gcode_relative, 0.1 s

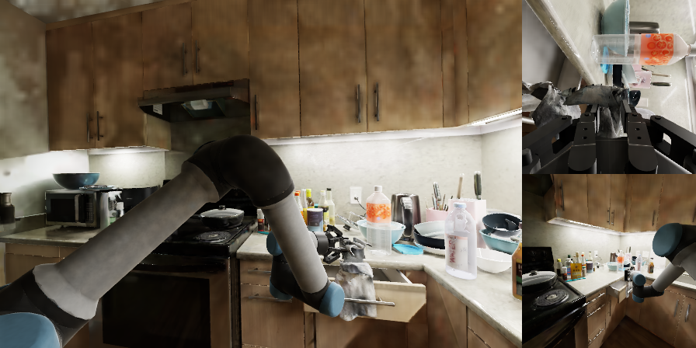R 742 -298 108, 72 -66 -19, 14 -12 98, 24. Camera -70 -312 368, 93 38 0, 38 -93 -2

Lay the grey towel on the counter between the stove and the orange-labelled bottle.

G91 G1 X8.4 Y3.7 Z22.3 A1.1 B0.0 C1.8 S13.6
